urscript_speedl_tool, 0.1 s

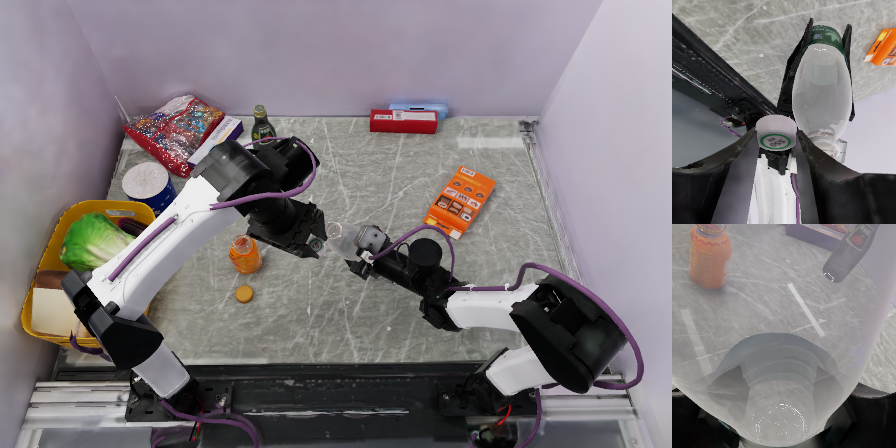R 38 820 464, -84 11 54, 46 -39 80, 46. L -26 681 384, 23 96 17, 42 -26 87, 31. Camera 961, 1 85 53, 100 -2 0

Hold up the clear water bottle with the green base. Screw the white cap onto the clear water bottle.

speedl(in_tool([-0.111, 0.000, 0.003, -0.02, 0.02, -0.01]), a=5) # right
rq_move(251) # right
speedl(in_tool([0.000, 0.000, 0.000, 0.00, 0.00, 0.00]), a=5) # left
rq_move(255) # left
